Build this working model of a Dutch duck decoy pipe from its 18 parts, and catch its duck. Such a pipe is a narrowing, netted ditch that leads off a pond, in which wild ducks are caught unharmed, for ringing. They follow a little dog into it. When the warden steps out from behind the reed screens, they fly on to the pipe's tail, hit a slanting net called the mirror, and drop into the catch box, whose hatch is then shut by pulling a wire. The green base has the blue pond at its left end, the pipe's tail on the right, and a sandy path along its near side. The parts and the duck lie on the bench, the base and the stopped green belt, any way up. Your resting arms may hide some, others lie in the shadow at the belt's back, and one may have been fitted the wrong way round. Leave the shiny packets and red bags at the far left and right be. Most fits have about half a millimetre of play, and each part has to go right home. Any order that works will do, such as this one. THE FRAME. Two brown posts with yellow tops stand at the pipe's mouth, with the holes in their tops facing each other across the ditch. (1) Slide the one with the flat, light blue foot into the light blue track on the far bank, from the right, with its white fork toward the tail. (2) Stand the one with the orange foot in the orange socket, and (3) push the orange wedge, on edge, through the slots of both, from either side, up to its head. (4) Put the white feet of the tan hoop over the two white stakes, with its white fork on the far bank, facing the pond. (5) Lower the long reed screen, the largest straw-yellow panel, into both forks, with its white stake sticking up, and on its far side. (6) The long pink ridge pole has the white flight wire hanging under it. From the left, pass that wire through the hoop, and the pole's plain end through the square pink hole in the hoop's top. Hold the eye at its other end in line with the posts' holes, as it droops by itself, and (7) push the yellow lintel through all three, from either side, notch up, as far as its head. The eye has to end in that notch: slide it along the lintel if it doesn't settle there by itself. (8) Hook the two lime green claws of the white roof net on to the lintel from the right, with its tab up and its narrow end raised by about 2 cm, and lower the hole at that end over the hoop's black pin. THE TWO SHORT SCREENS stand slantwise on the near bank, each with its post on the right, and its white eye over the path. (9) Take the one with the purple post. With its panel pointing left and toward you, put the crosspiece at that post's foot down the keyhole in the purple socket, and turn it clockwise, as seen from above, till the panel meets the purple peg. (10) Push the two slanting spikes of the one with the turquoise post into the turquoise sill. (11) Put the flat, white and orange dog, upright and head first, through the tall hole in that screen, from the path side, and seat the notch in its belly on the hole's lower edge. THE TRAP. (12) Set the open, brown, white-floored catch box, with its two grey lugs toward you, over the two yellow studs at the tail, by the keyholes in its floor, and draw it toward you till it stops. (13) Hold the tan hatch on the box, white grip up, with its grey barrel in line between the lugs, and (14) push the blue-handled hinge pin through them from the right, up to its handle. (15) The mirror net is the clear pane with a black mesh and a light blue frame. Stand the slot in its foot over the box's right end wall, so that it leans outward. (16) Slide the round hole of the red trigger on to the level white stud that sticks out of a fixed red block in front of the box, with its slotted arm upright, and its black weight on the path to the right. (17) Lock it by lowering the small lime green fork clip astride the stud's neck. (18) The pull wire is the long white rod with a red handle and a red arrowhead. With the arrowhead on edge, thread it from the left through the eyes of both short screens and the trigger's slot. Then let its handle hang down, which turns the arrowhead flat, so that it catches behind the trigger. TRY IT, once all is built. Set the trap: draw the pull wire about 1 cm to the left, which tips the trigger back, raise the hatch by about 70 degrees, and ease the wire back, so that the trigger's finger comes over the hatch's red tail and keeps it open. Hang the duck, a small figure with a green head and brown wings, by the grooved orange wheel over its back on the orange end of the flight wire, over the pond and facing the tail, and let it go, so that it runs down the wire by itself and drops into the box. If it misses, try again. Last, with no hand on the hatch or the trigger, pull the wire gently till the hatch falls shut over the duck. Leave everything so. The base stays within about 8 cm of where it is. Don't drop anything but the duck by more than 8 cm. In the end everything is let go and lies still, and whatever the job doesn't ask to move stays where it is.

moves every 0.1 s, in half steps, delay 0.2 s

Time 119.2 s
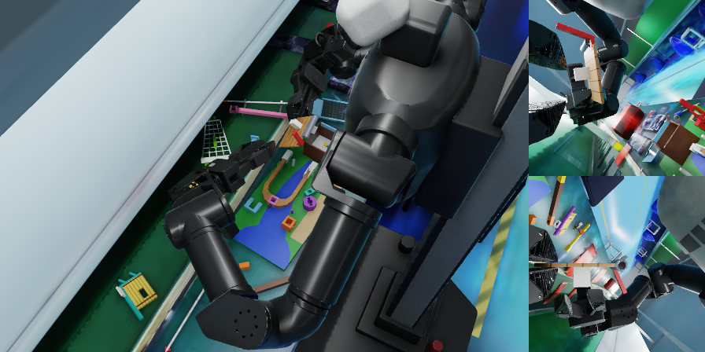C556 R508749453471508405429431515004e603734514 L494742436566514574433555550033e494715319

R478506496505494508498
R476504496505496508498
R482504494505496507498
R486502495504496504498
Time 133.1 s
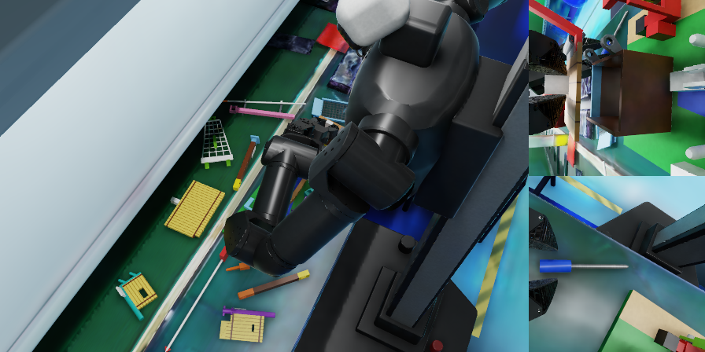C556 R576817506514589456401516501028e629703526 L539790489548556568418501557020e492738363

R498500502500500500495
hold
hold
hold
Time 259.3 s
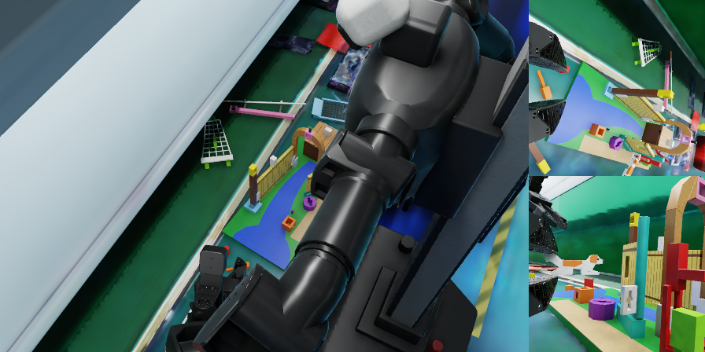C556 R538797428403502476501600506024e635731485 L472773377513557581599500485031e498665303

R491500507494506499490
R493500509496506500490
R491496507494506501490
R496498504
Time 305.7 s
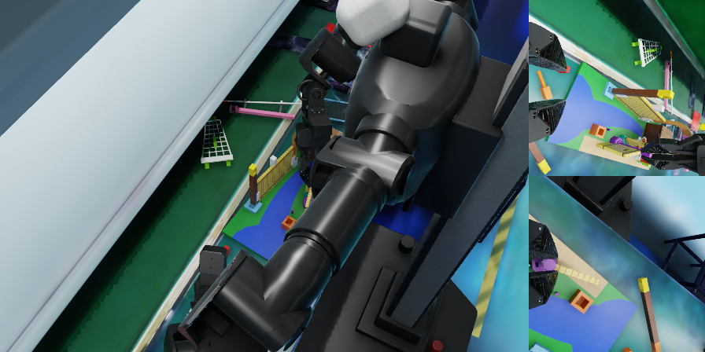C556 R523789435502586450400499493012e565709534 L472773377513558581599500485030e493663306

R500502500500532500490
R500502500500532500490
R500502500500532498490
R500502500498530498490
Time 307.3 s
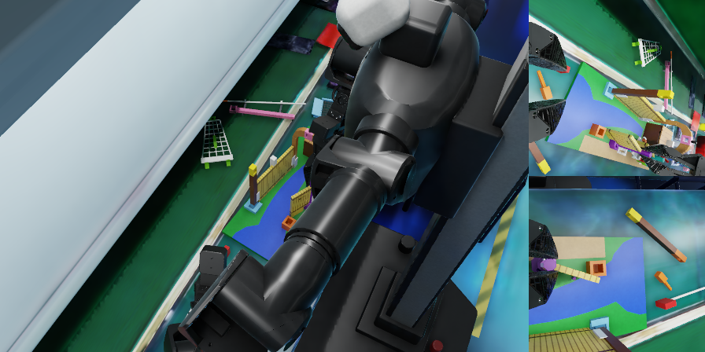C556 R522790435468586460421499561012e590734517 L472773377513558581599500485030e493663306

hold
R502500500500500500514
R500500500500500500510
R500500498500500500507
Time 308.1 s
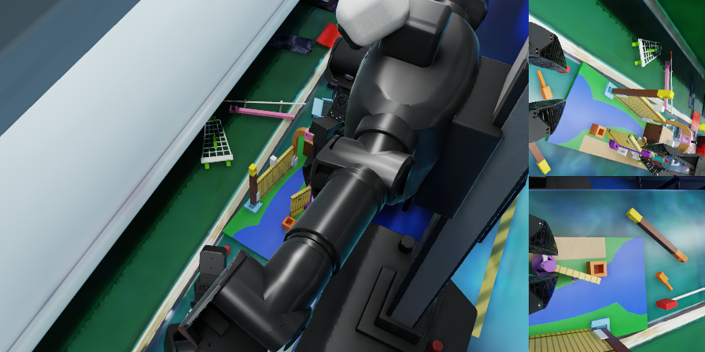C556 R522790435468586460421499561020e590733518 L472773377513558581599500485030e493663306

R513464513
R513454517
R512454519e504484518
R507472511e500484518
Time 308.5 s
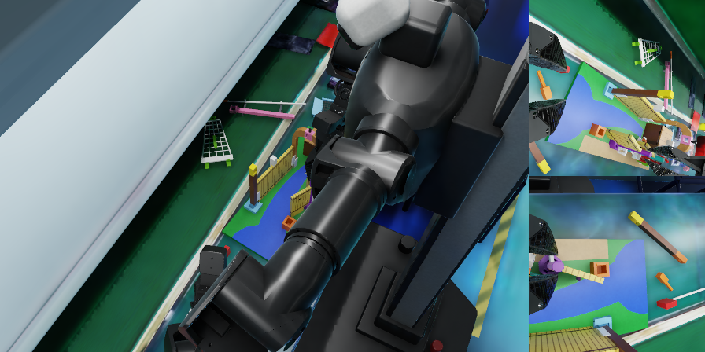C556 R524786437469586460421499561020e590733518 L472773377513558581599500485030e493663306

R493490511
R496496502
R498496500
hold
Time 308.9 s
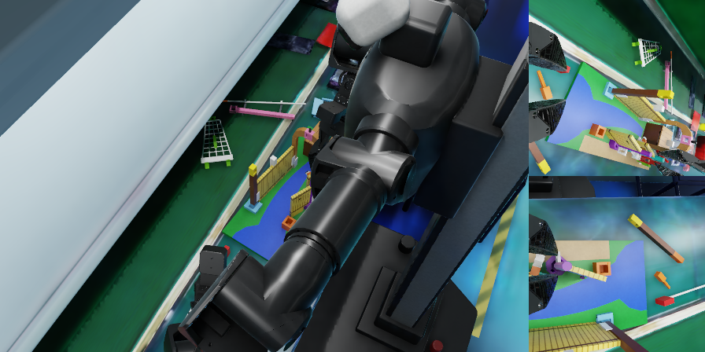C556 R525782439469586460421499561020e591731520 L472773377513558581599500485030e493663306

hold
hold
hold
hold
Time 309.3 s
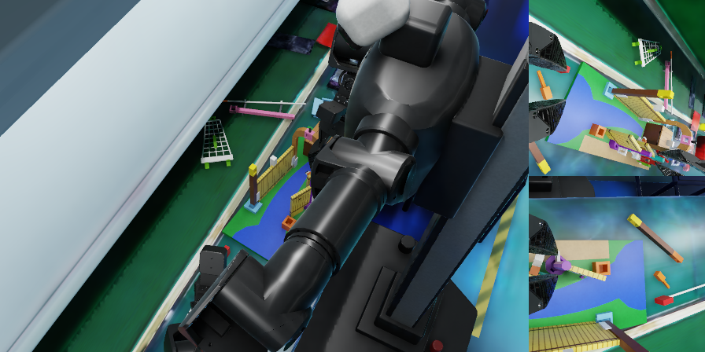C556 R525781439468586460421499561020e591731520 L472773377513558581599500485030e493663307

L504520500491510509500
L506542503482518519500
L507546509480522522500
L513546513480524520500
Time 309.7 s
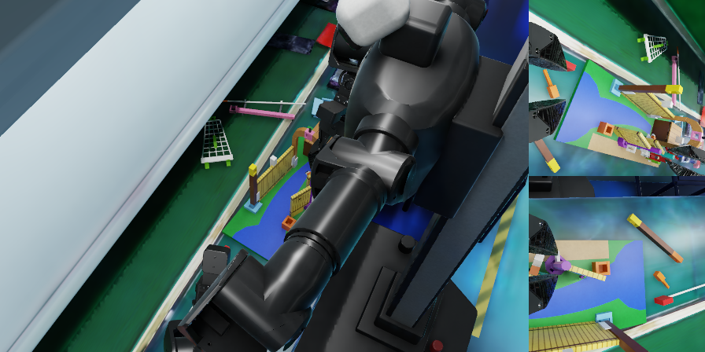C556 R525781439468586460421499561020e591731520 L473776376514562577598503480030e493663307

L521544516478524520500
L523542516480524520500
L533536517480524518500
L535536513479524516500
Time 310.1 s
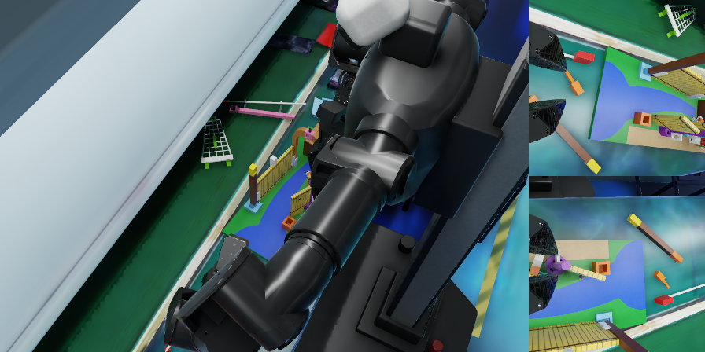C556 R525781439468586460421499561020e590731520 L476787376515577563592513462030e492663307

L543528516480526516500
L543524516480526516500
L549518518481528514500
L549512516481528514500
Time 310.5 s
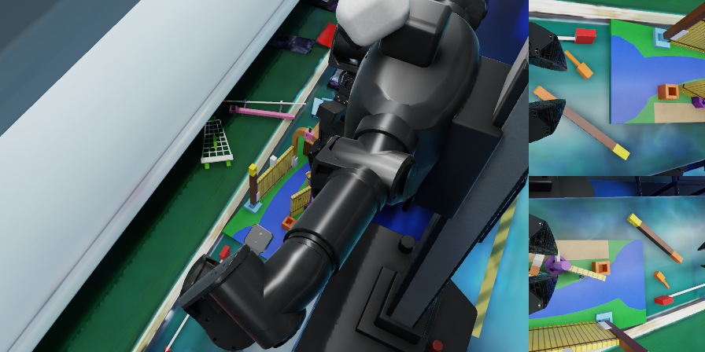C556 R525781439468586460421499561020e590731520 L482795376514588546581516444030e491663308

L549506516481526512500
L545502516483524511500
L531498517491516507500
L527498512492516505500
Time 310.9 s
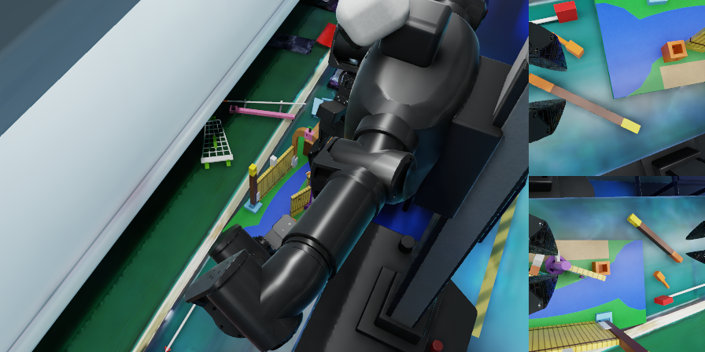C556 R525781439468586460421499561020e590731520 L491798377511595528567514427030e490666308

L522498506489518507500
L523496510491514507500
L519498508493510505500
L517498508492512503500
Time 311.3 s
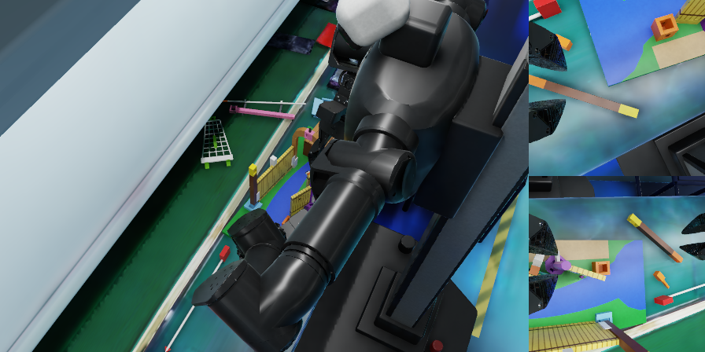C556 R525781439468586460421499561020e590731520 L495798378509598519557511418030e491672307

L514498505490516505500
L515496509491516507500
L515498507493512505500
L511500507490518505500
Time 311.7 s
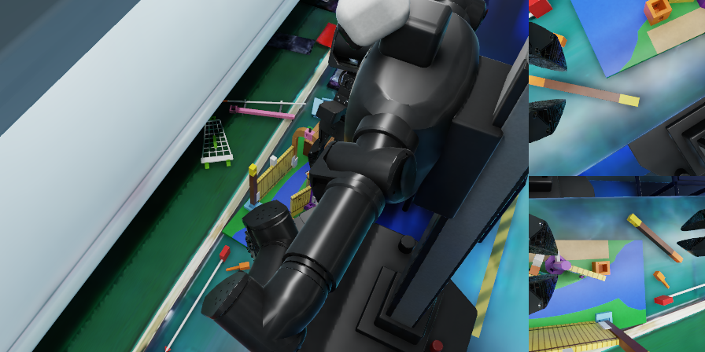C556 R525781439468586460421499561020e590731520 L497798378505599510547507412030e493679306

L504502504483526511500
L503504506491514507500
L507504507
hold
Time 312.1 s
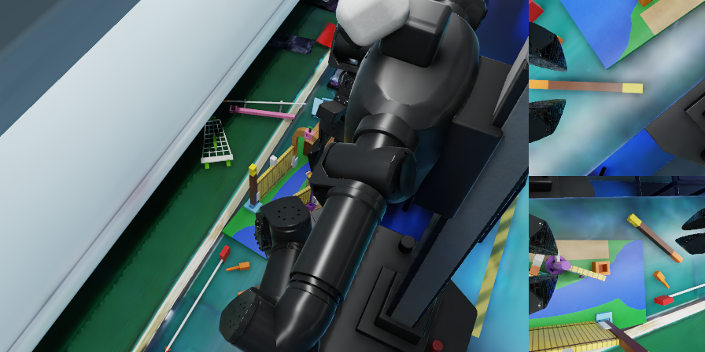C556 R525781439468586460421499561020e590731520 L498798378500600501534501406030e498690304

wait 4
L500530500
L498556500502500502500
L502562496
L502552498
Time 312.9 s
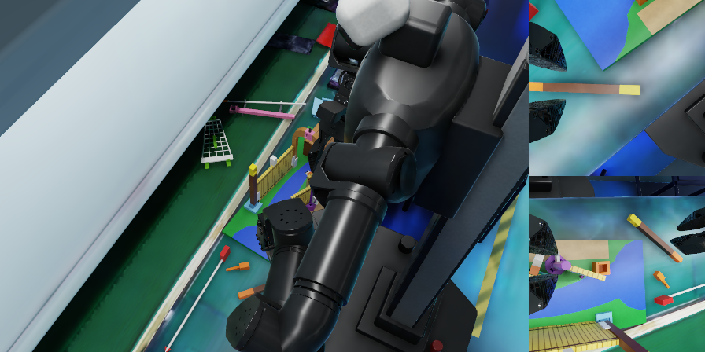C556 R525781439468586460421499561020e590731520 L498802379499600501534501406030e500694304

L500542500502500502500
L498532502
L502526498
L500520500
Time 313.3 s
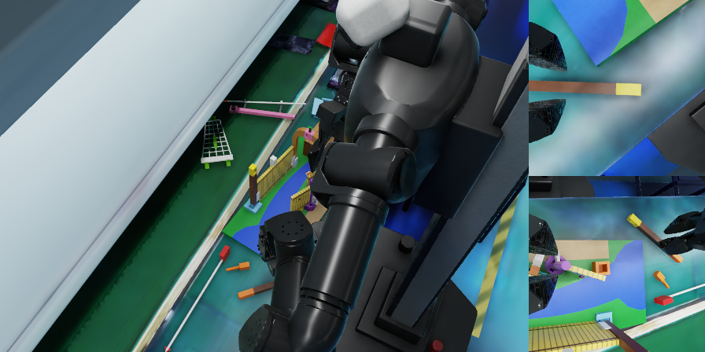C556 R525781439468586460421499561020e590731520 L498812378498600502534503406030e505702304

L498512500
L498510502
L500510502
L500510502
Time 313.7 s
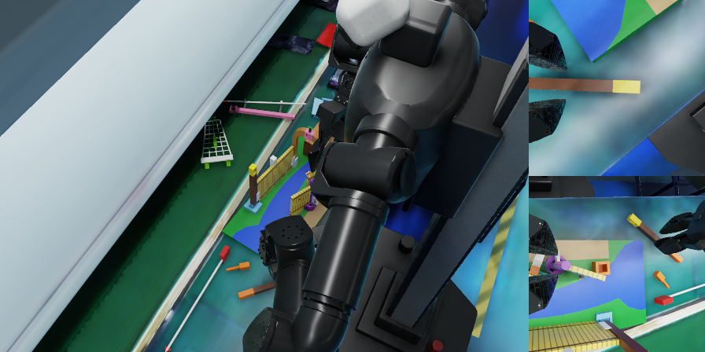C556 R525781439468586460421499561020e590731520 L499815378498600502534503406030e506704304

L500510502
L498512502
L498510502
L498504502
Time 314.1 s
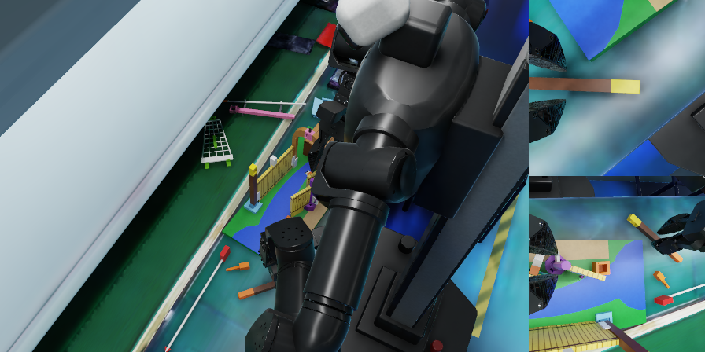C556 R525781439468586460421499561020e590731520 L499817378498600502534503406030e507706305

hold
L500500502500500500483
L500500502500500500483
L500500500500500500487
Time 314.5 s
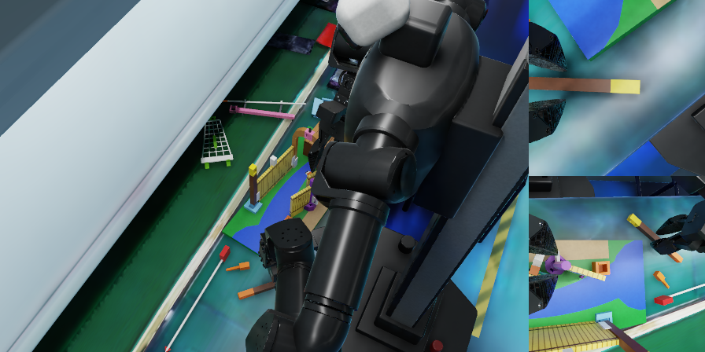C556 R525781439468586460421499561020e590731520 L499818378498600502534503406028e507707305

L498500500500502500495
hold
hold
hold
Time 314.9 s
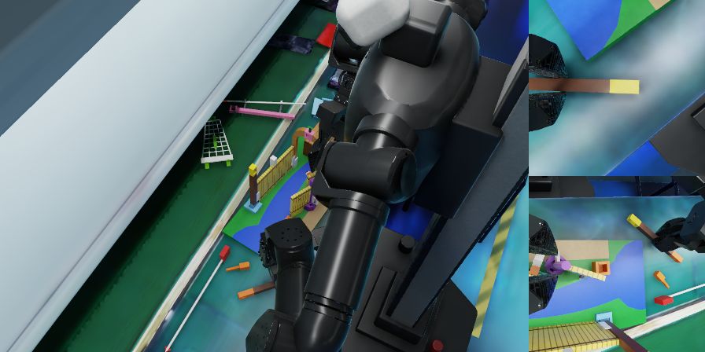C556 R525781439468586460421499561020e590731520 L499818378498600502534503406014e507707305

L500500498500500500491
L500500498500500500491
L500500500500500500493
L500500500500500500493
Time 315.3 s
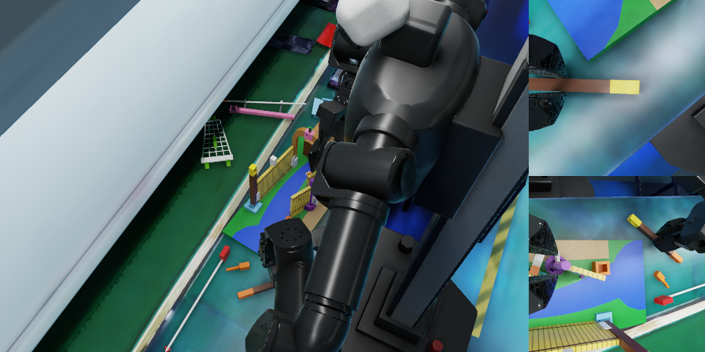C556 R525781439468586460421499561020e590731520 L499818378498600502533503406014e507707305

L500500500500500500493
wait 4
L499472508502498496490
L499444516503498494490
L494436548511498485490
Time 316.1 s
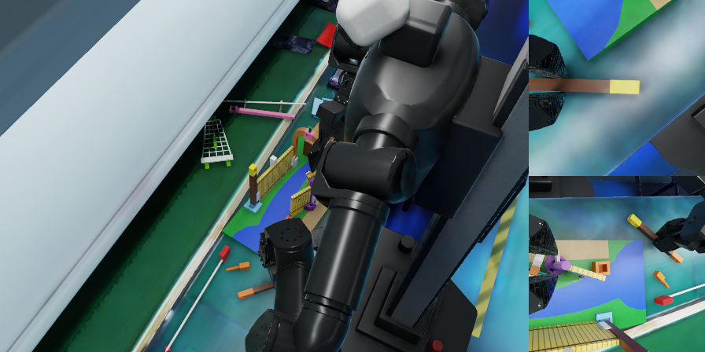C556 R525781439468586460421499561020e590731520 L499818378499600502534503406014e507706305

L498444574518496474490
L491450580520494474490
L494456574518492476490
L496472548511494485490
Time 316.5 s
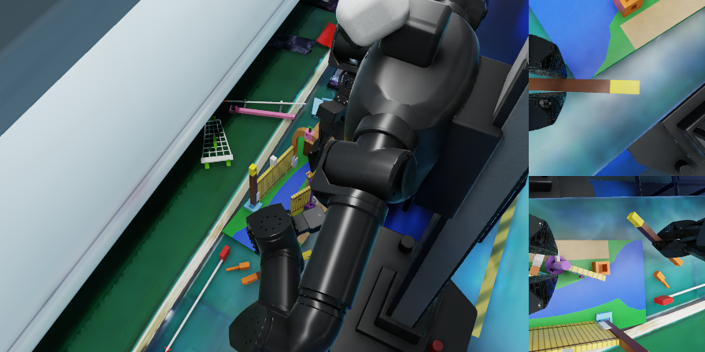C556 R525781439468586460421499561020e590731520 L501807388515598510537504407014e502702305

L500474544514492483490
L514466551516490473490
L507460555521490472490e508520505
L510460549521488472490e510518503
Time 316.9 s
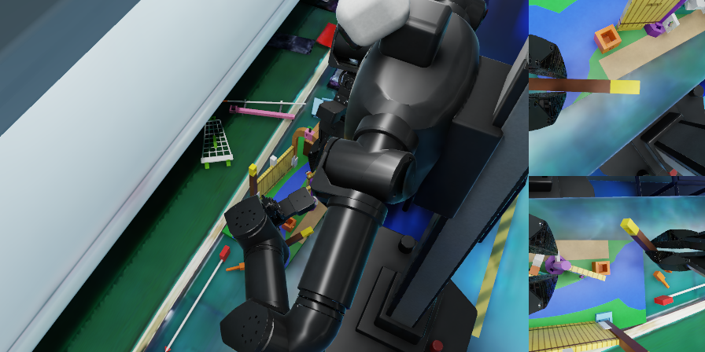C556 R525781439468586460421499561020e590731520 L503800398530593521543506410014e501704307

L511464539521486472490
L511464535520488474490
L510466527520488474490
L510464523521486472490
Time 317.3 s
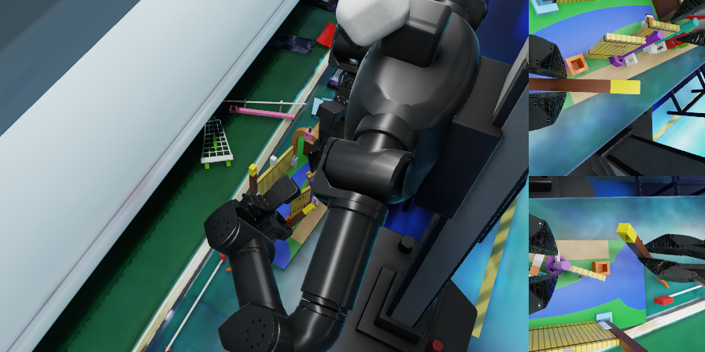C556 R525781439468586460421499561020e590731520 L507792407547580537552509415014e502707308

L507468517519486472490
L505470514520486474490
L503472512522486474490
L503474508521486472490
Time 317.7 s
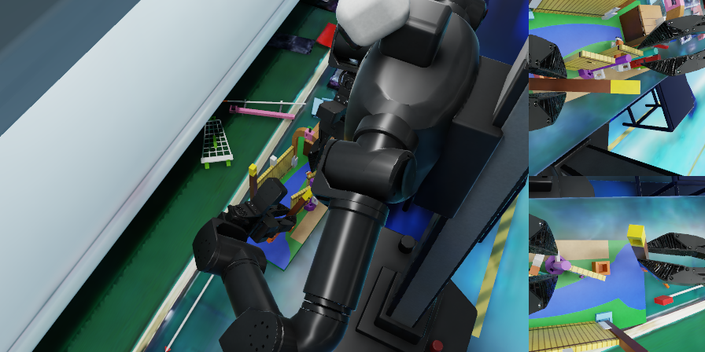C556 R525781439468586460421499561020e590731520 L509784412557563552562509422014e504707307

L501480508521486472490
L499482510523486472490
L499488512523484472490
L501494514521484472490
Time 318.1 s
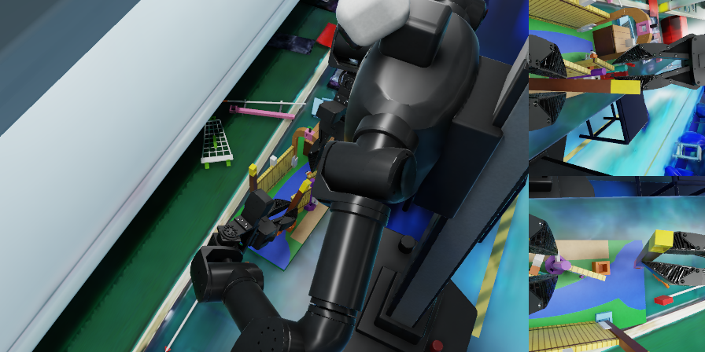C556 R525781439468586460421499561020e590731520 L510779414562541566570508429014e508712308

L501500516523486472490
L498504520522486474490e545570540
L497506516513490485490e532546529
L495506514509494491490
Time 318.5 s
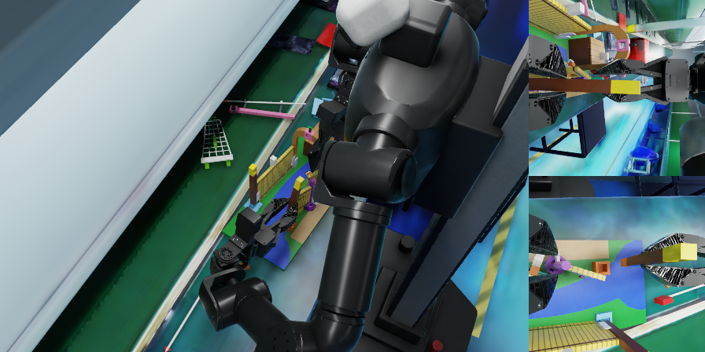C556 R525781439468586460421499561020e590731520 L510777417561518577578503437014e514721312

L493504511509496493490
L497506514509494491490
L499504512509494493490
L499506512509496493490
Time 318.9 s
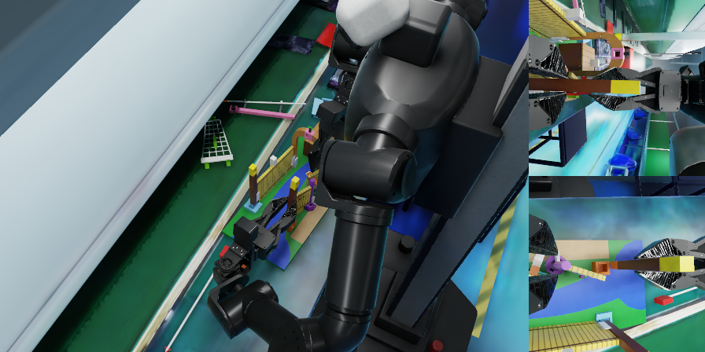C556 R525781439468586460421499561020e590731520 L509778419559507581581501441014e519729317

L499504512509496493490
L497504510507496495490
L499500506
hold
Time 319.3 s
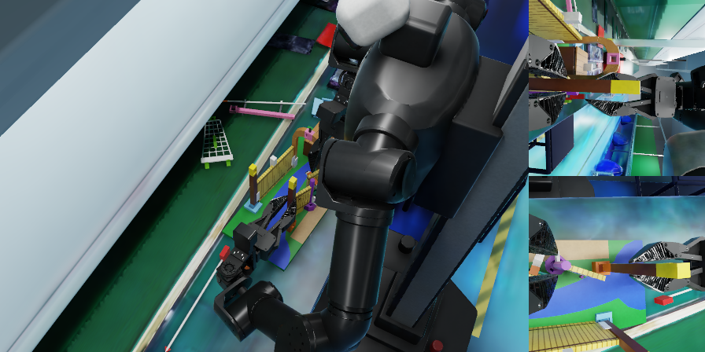C556 R525781439468586460421499561020e590731520 L509780421556500583583500444014e521733321

hold
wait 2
L500504502
L498508500
L498512500
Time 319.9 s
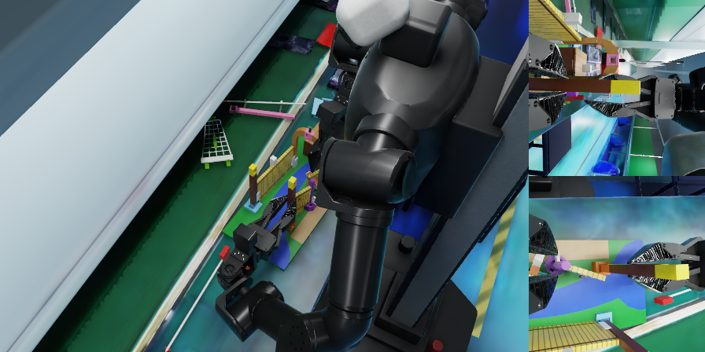C556 R525781439468586460421499561020e590731520 L509780421556499583583500444014e521733322

L498512500498500502490
L500514500
L498512498
L500508498
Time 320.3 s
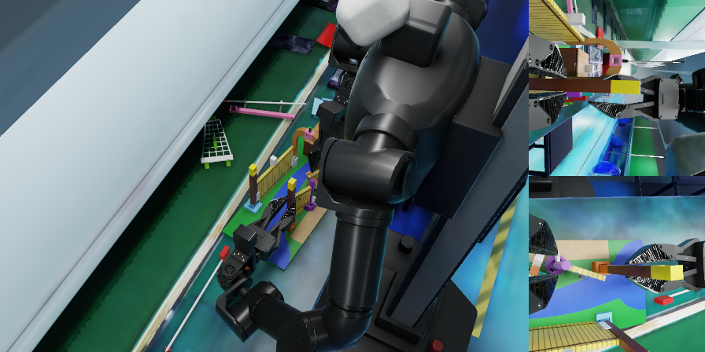C556 R525781439468586460421499561020e590731520 L509782421556500583583500444014e521734323

hold
hold
hold
hold
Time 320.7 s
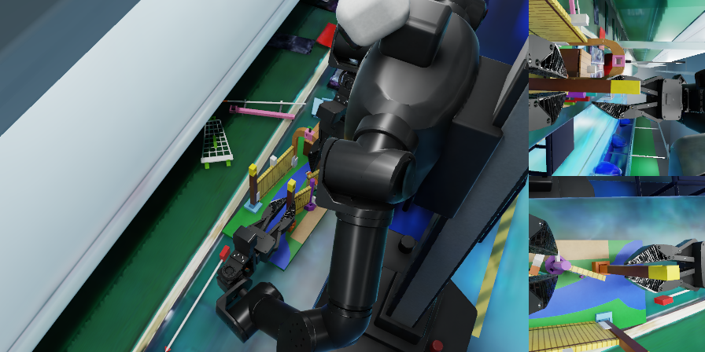C556 R525781439468586460421499561020e590731520 L509783421556500583583500444014e521735324

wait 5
L500504500498500500490
L500506500
L498506500
L498508500
L500510500
L500510500
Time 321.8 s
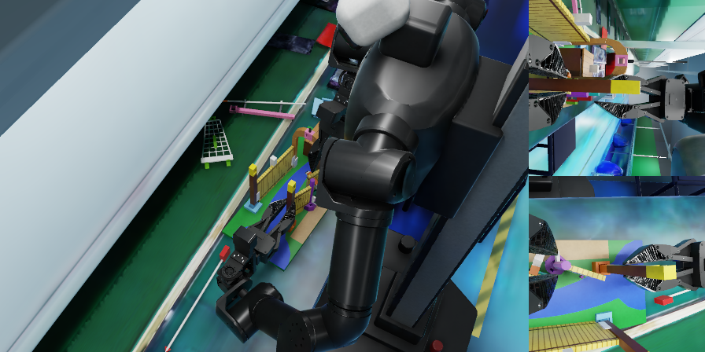C556 R525781439468586460421499561020e590731520 L509784421556501583583500444014e521735324

L500506500
hold
hold
hold
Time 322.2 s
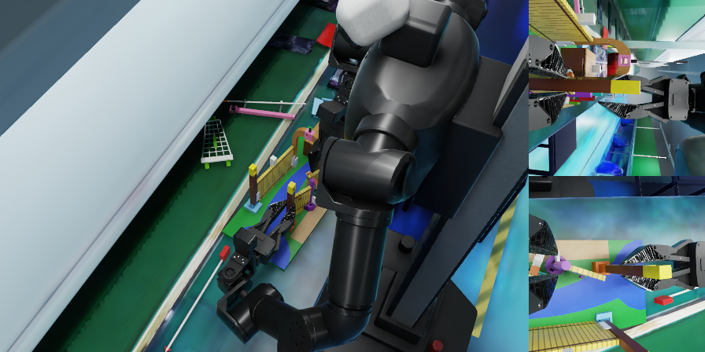C556 R525781439468586460421499561020e590731520 L509786421556501583583500444014e521736325

L498502500
L498504500
L500508500
L500512500
L500514500
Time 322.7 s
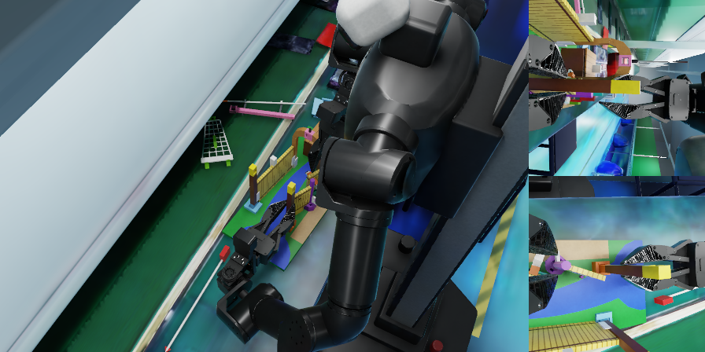C556 R525781439468586460421499561020e590731520 L509786421556501583583500444014e521737326

L500514502
L498512502
L498510500
L500508500
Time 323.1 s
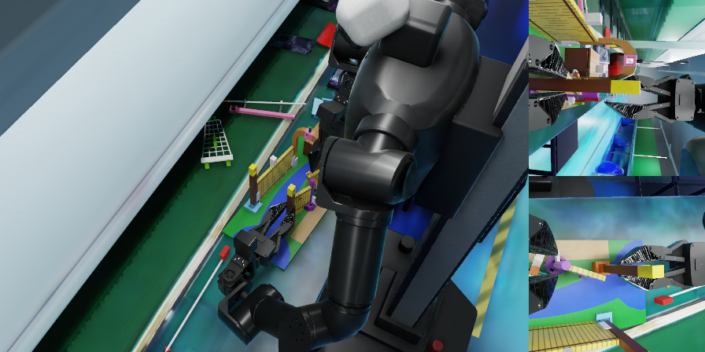C556 R525781439468586460421499561020e590731520 L509789421556501583583500444014e521738328

L500510500
L500510500
L498508500
L498508500
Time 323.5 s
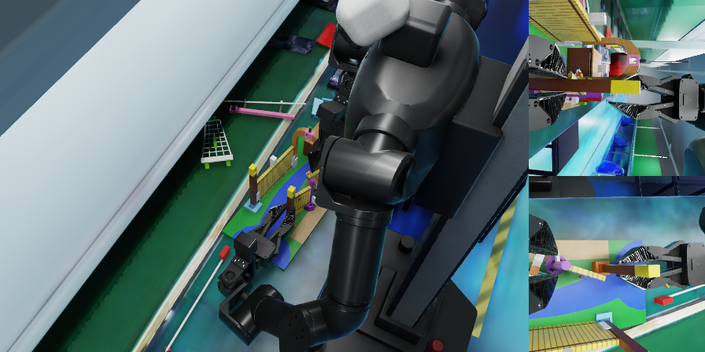C556 R525781439468586460421499561020e590731520 L509790421556501583583500444014e521739330

L498508500
L498508498
L498508498
L498508498
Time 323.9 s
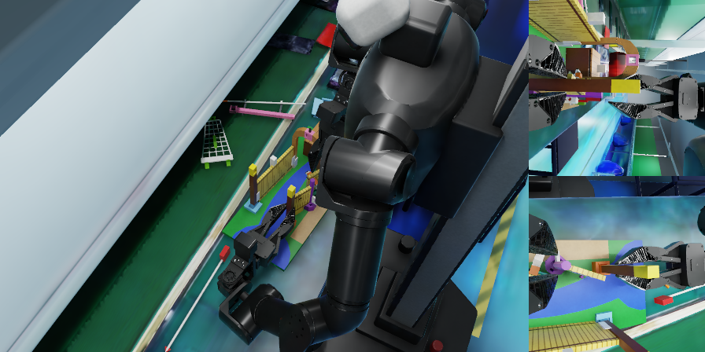C556 R525781439468586460421499561020e590731520 L509790421556500583583501444014e521739330

L498508498
L498508498
L498508498
L498508498
L498508498
L498508498
L498508498
L498508498
L500508500
L500508500
L500508500
L500508500
L500508500
L500508498
L500508500
L498508500
L498508500
L500508498
L500508498
L498508500
L498508500
L500508498
L500508498
L500506500498500500514
L500502500500500500509
L500502500500500500506
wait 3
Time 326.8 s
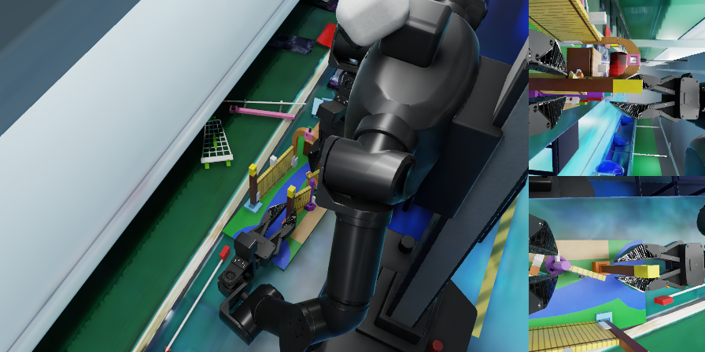C556 R525781439468586460421499561020e590731520 L509791421556500583583501444021e521740331

L491500485
L484498475
L478500474
L485500485
L487502487
L489500485
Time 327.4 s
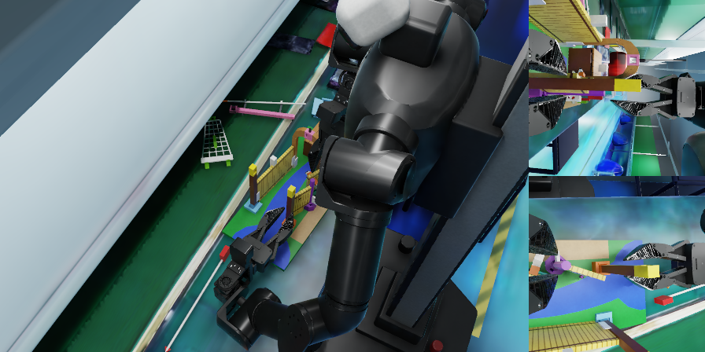C556 R525781439468586460421499561020e590731520 L507790418557500582582501443021e520739330

L487500487e483492492
L489500489e483490492
L493504487
L493502487
